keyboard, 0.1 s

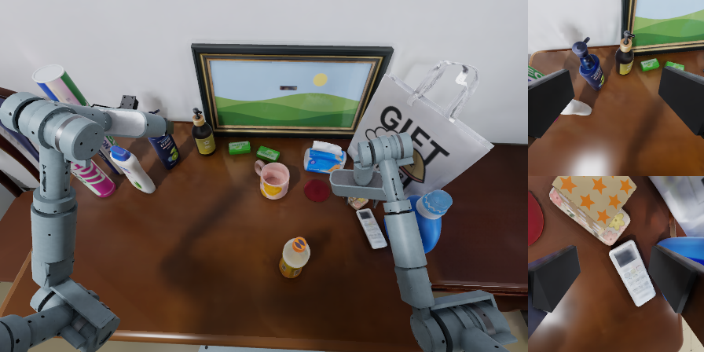R 304 693 359, 31 94 13, 93 -27 -26, 72. L -272 449 435, 6 75 66, 100 0 -9, 88. Base. Head 0 57. Camera 785, 1 84 54, 100 -1 0

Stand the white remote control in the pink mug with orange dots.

R> d5 f5 s1 k3 q4 j2
